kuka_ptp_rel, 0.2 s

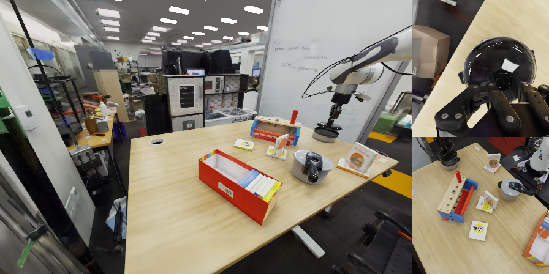R joints -22 31 -18 -88 11 119 -72, 554 -419 118, -1 0 -100, -46 89 0, 30. Camera 241 647 406, 77 -46 -45, -50 -86 2

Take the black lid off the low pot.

PTP_REL {A1 0.18, A2 -0.38, A3 -0.06, A4 -0.30, A5 -0.07, A6 -0.06, A7 0.11}
GRIP(0.0)
